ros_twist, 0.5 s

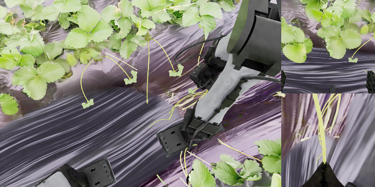R 149 -344 407, 1 -2 -100, -93 -36 0, 2. L 278 234 806, 46 0 -89, 1 -100 1, 94. Camera -8 -16 1127, 30 -12 -95, -41 -91 -1

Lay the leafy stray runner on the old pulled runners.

right_twist: {linear: {x: -0.003, y: 0.001, z: -0.125}, angular: {x: 0.01, y: 0.01, z: -0.16}}
right_gripper: {position: 0.000}
left_twist: {linear: {x: 0.000, y: 0.000, z: 0.000}, angular: {x: 0.00, y: 0.00, z: 0.00}}
left_gripper: {position: 0.094}
